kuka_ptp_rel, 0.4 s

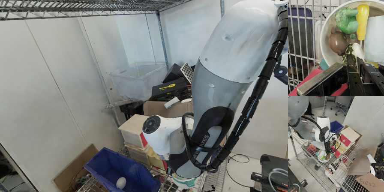R joints 10 45 -10 -105 -26 150 17, 643 -40 43, 6 -33 -94, -13 93 -34, 10. Camera 349 346 615, 66 -66 -36, -75 -61 -25

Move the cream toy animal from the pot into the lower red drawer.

PTP_REL {A1 -12.29, A2 -8.77, A3 10.27, A4 -0.31, A5 13.36, A6 -7.73, A7 -15.51}
GRIP(0.0)
